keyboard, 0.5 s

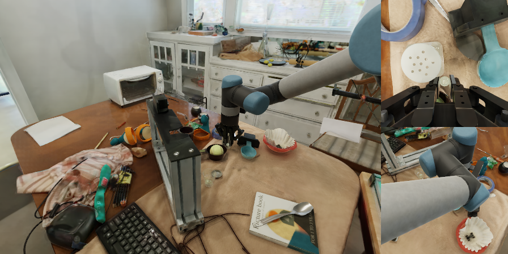R 166 520 731, 5 100 4, 83 -2 -55, 15. Camera 579, -1 51 86, 100 2 0

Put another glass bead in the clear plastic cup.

> r29 x15
